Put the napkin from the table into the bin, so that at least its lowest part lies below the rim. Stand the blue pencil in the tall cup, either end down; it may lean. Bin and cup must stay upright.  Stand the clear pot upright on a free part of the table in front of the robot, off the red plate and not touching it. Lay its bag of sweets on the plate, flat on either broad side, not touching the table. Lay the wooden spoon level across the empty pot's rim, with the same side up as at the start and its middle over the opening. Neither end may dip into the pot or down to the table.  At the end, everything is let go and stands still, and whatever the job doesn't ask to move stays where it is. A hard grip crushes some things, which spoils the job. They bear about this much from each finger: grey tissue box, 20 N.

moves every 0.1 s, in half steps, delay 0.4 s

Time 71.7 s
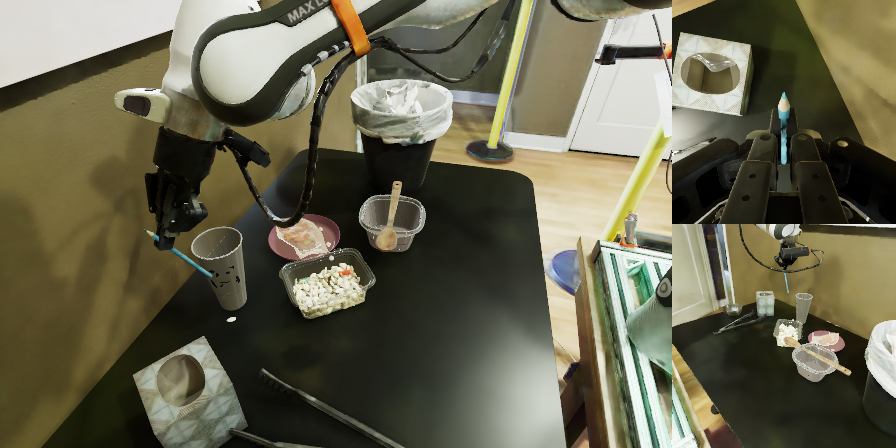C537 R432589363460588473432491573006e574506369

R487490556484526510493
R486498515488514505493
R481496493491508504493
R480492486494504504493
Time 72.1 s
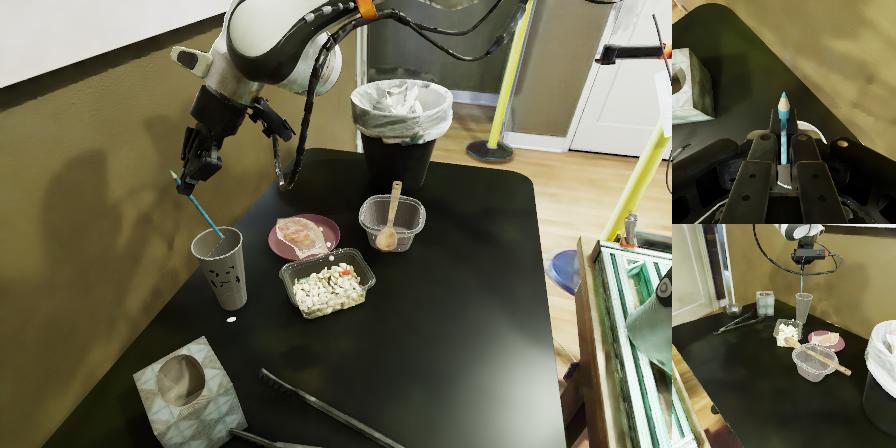C537 R433583390446581476455496589006e579503376

R479490487496504504493
R480490490496502504493
R480490490496502504493
R482492491
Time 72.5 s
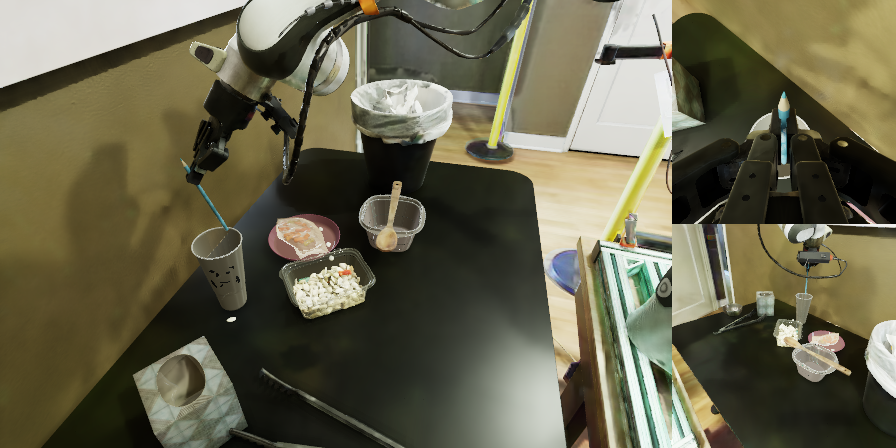C537 R434584396443579478462499593006e580503378

R486496497
R488498501
R491500504
R493498505
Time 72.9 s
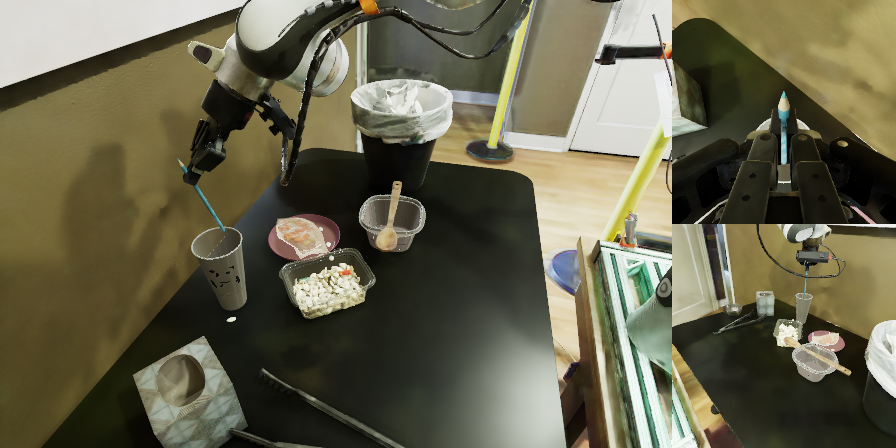C537 R433583394442579477463499593006e580503378

R494498504
hold
hold
hold
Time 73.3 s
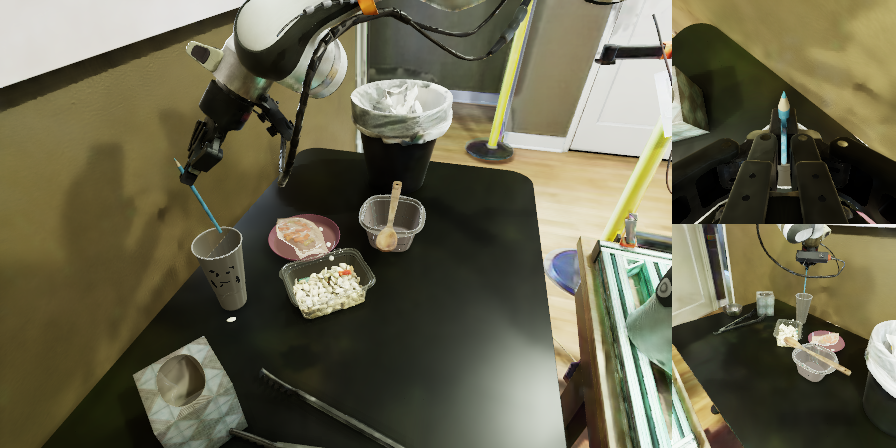C537 R432583394442578477464500593006e580504379

R502500496
R504502497
R504502497
R503502499
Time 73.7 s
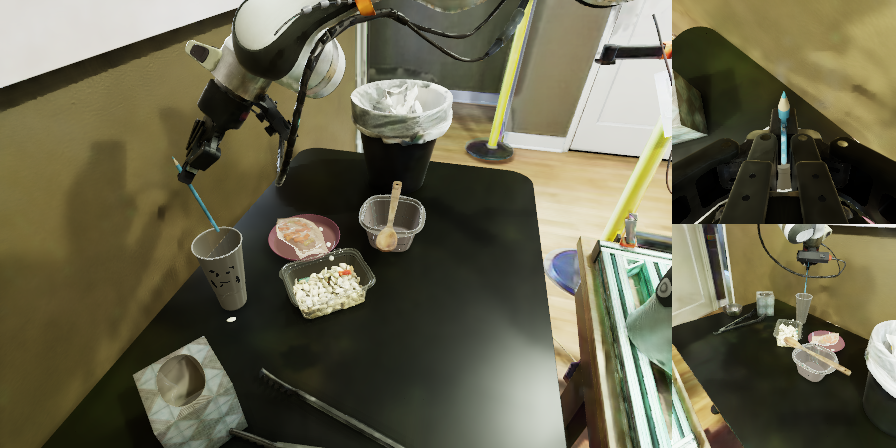C537 R431582394441577477464500593006e579505379

R503502499
R503502499
R503502499
R503516499
R503530499
R500570500
R497604501
R495634502
R491650504
R489650504
R487642503
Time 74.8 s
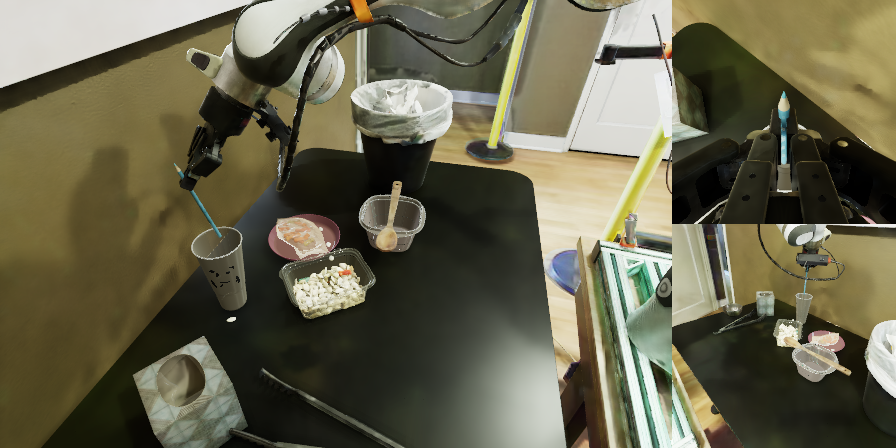C537 R432587394442578476463502593006e578507380

R485610504502502505493
R482582504502502505493
R482548504501502507493
R484526505503502508493
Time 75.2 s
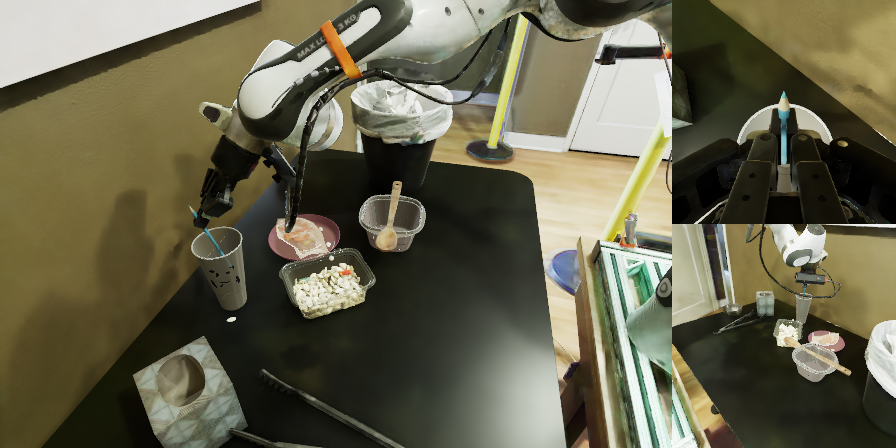C537 R432609394444579476463502593006e573515383

R491508504503502508493
R496500503504502506493
R498494504502502505493
R498494504
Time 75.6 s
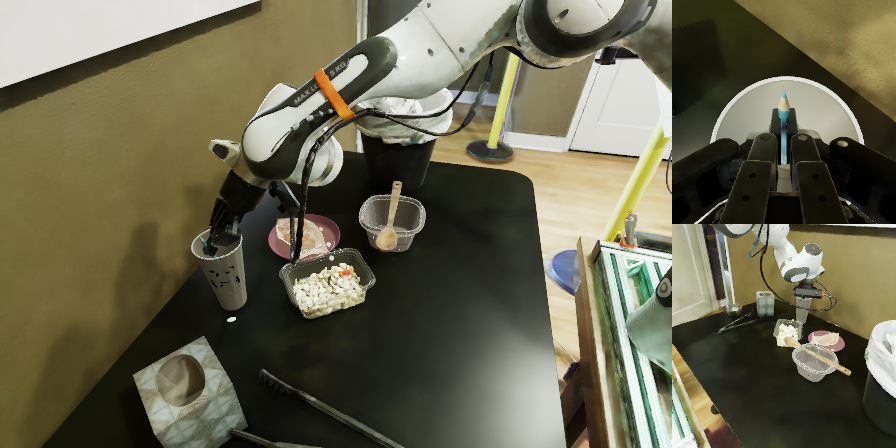C537 R432624394444579475463503593006e570523385

R498494504
R500494504
R500494504
R501496503
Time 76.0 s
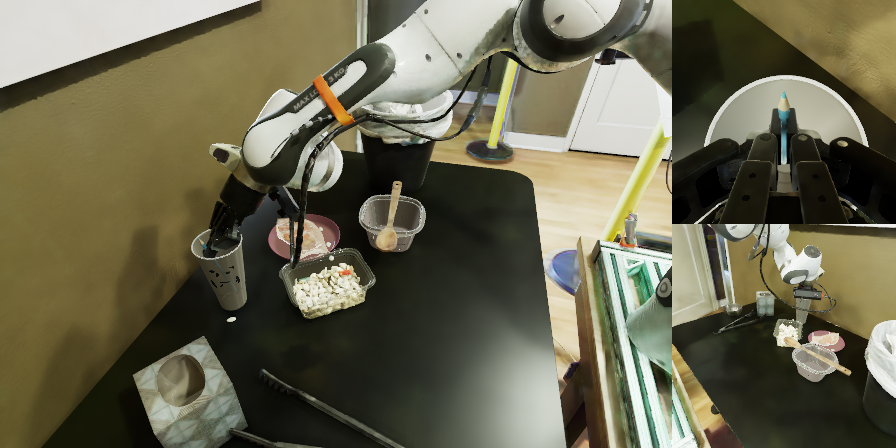C537 R432625393443579476463502593006e570525385

hold
R504502500
R504502500
R504500500
hold
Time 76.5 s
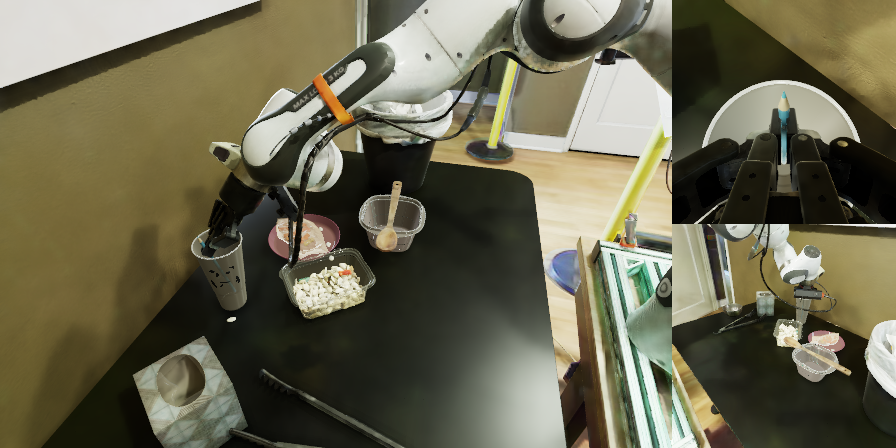C537 R431624394442578477464501593006e570525385

hold
hold
R501498498500500500514
R501498498500500500513
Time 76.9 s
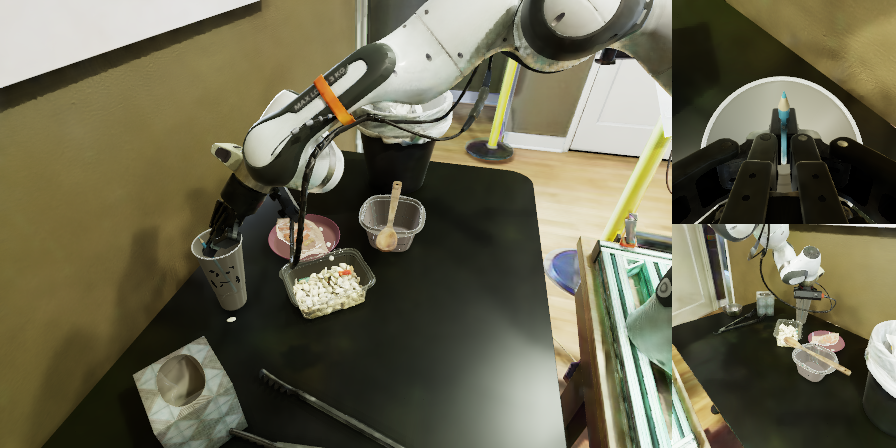C537 R432625394441578477464500593006e570525385

R500498500500500500513
hold
hold
hold
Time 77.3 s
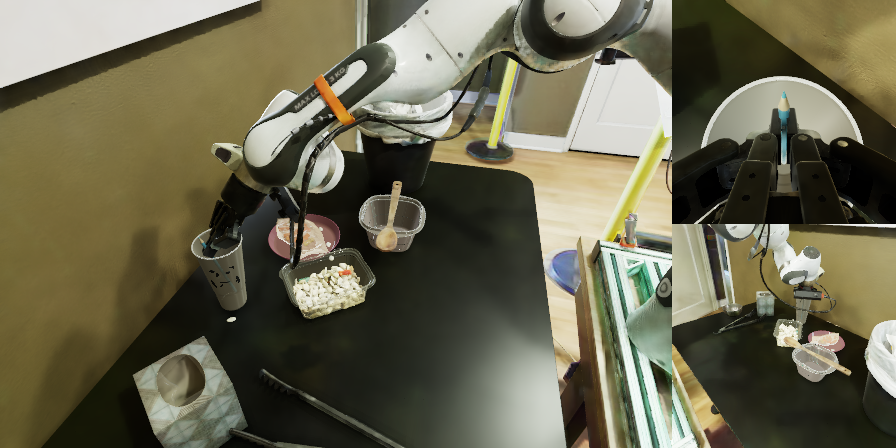C537 R432625394441578477464500593011e570525386

hold
hold
hold
hold
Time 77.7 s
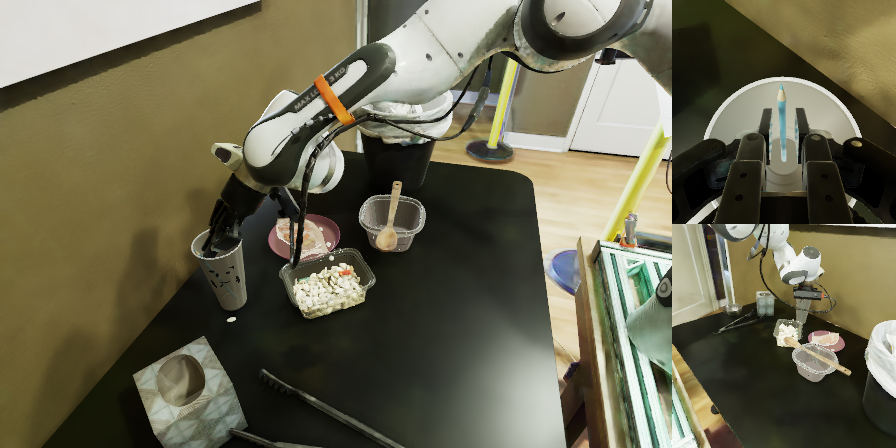C537 R432625394441578477464500593020e570524386

hold
R504484500
R506468501
R516432504
R524402505
R545382509499498497520
R563374512498498495520
R569396510497498492517
R566424507497498492508
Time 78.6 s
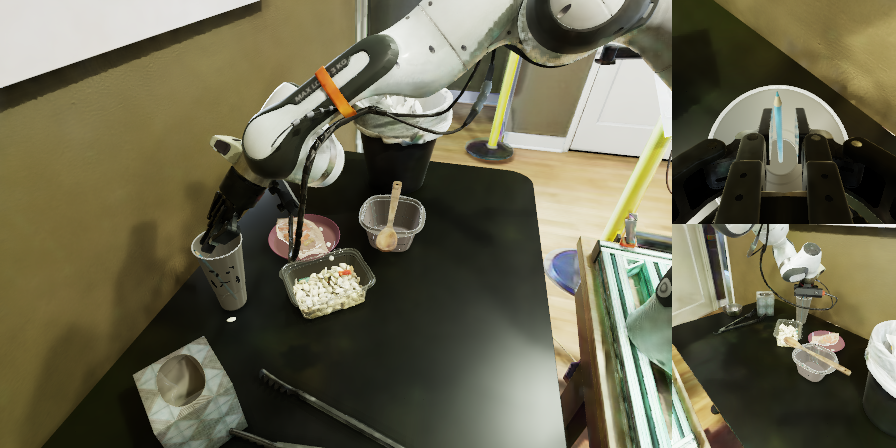C537 R431619395440577478464499593020e571521385

R550462498496498491500
R533488492495498493500
R519504489496498494500
R510508489496498496500
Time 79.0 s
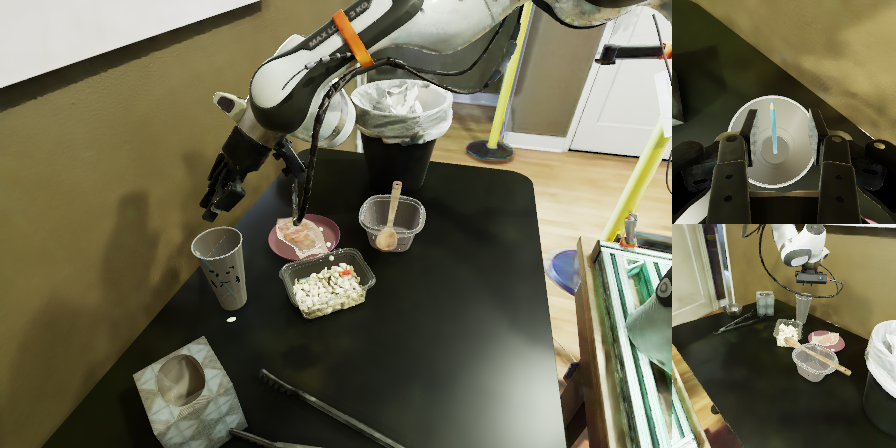C537 R436601398439576479464497593040e578510385

R507506490
R504500493
R503498495
hold
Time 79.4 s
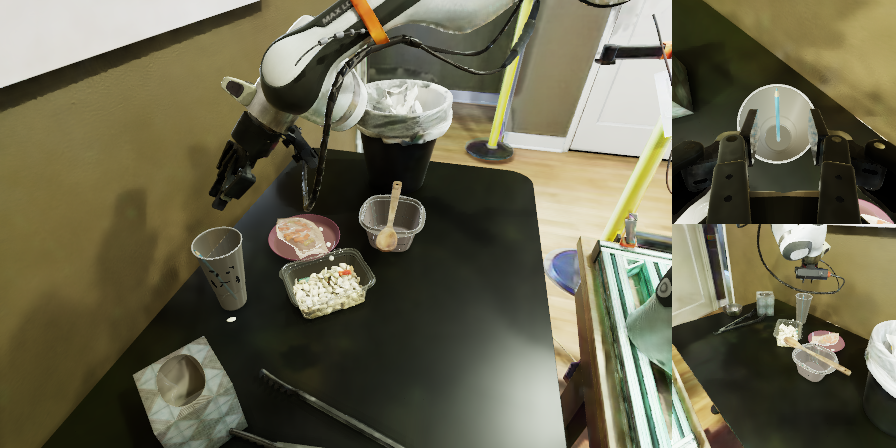C537 R441598399440577478464498593040e582505384

hold
hold
hold
R496498500
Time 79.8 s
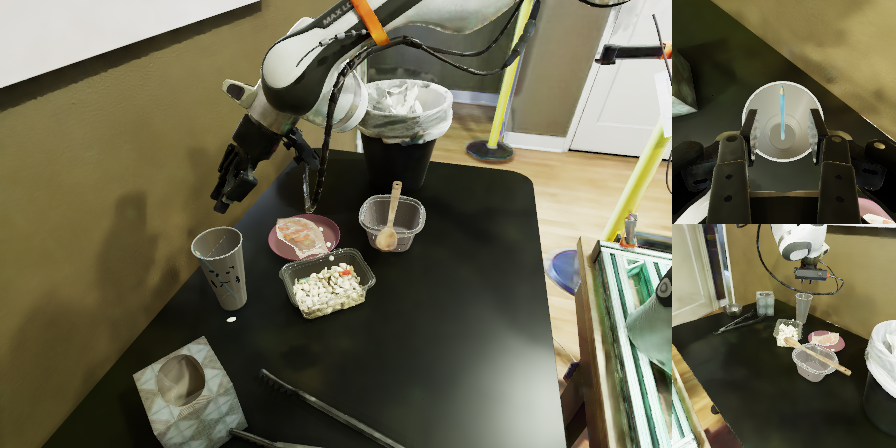C537 R441598398441578477463500593040e583505384

R496500500
hold
R497500501
R497500501
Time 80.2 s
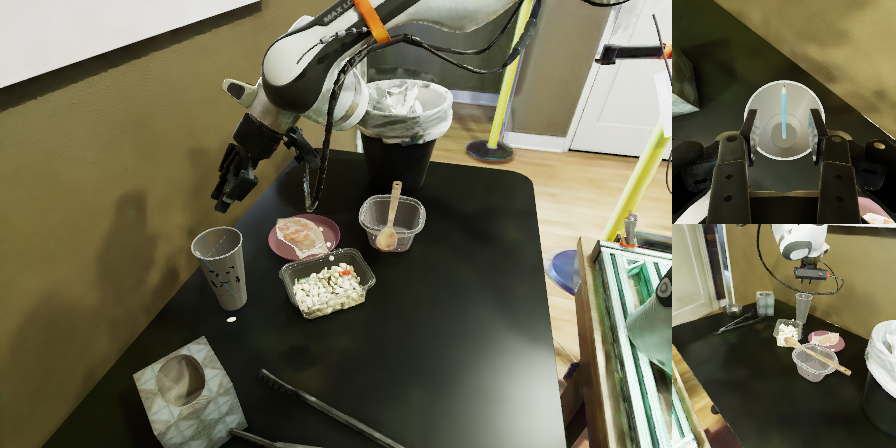C537 R442598398442578476463500593040e583504384

R497500501
hold
hold
hold
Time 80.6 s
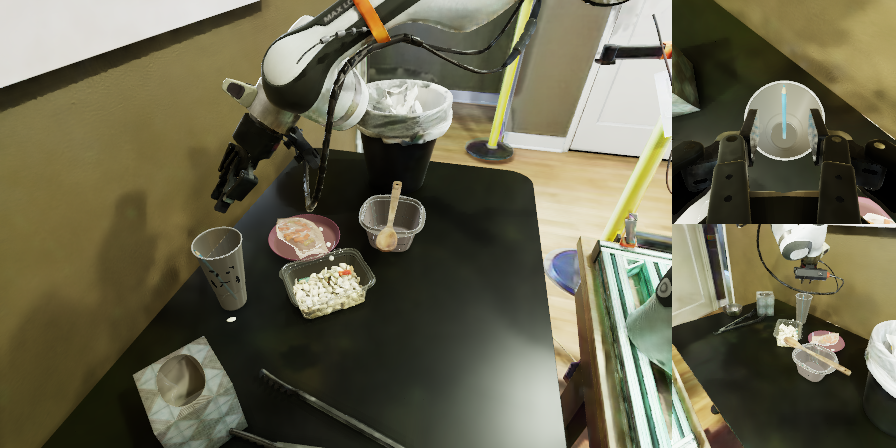C537 R442598398442578476463500593040e583504384

hold
hold
hold
hold
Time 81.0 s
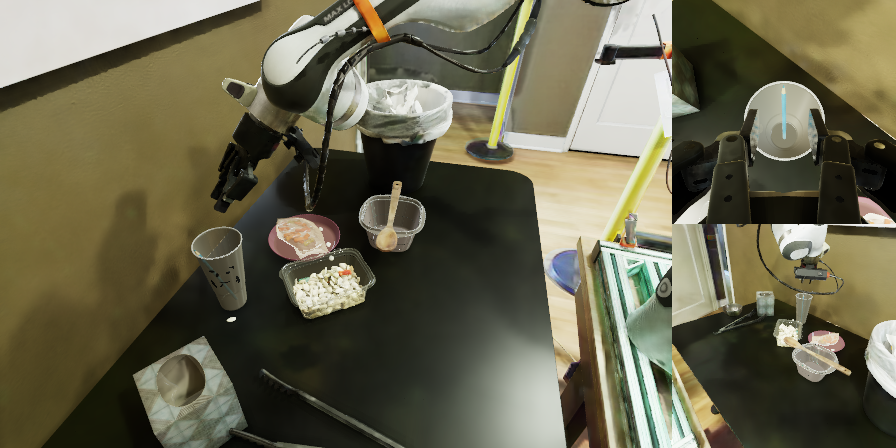C537 R442598398441578476463500593040e583504384

hold
hold
hold
hold
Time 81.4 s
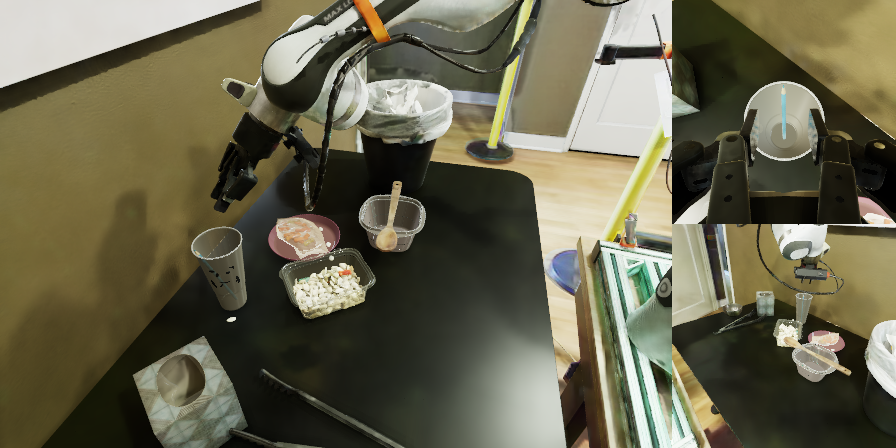C537 R441598398441578477463500593040e583504384

done
